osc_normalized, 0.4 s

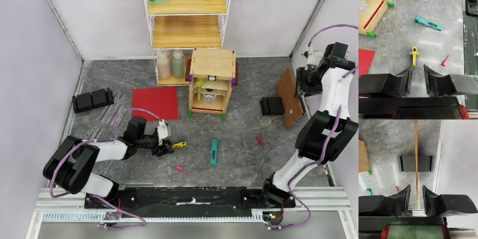R 371 -449 182, 48 1 -88, 1 -100 0, 34. L 207 71 35, 15 -88 -44, -98 -19 5, 31. Camera -189 12 955, 50 2 -87, 0 -100 -3

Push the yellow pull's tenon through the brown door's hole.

[0.000, 0.000, 0.000, 0.000, 0.000, 0.000, 0.18, 0.003, -0.002, -0.001, -0.048, -0.008, -0.002, 0.24]
